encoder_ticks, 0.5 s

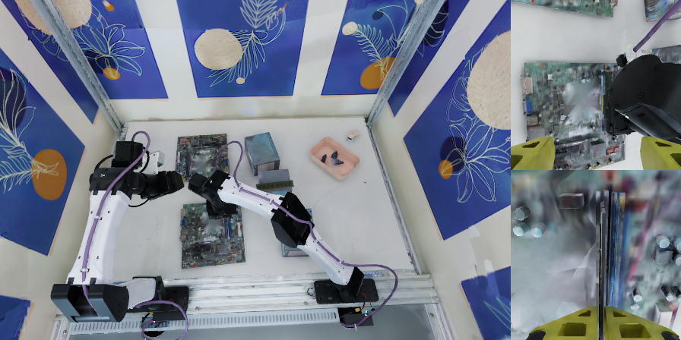R joints 57 143 129 -76 2 53, 268 94 44, 1 -1 -100, 7 -100 2, 2. L joints -2 74 79 -70 23 -15, 280 229 256, 37 -39 -84, 6 -89 44, 46. Camera -131 5 1002, 53 -3 -85, -4 -100 1
2698,3674,3513,1182,2068,2654,2,2029,2888,2948,1249,2305,1880,46

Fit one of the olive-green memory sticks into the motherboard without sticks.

2700,3668,3510,1182,2071,2655,14,2029,2888,2948,1249,2305,1880,46
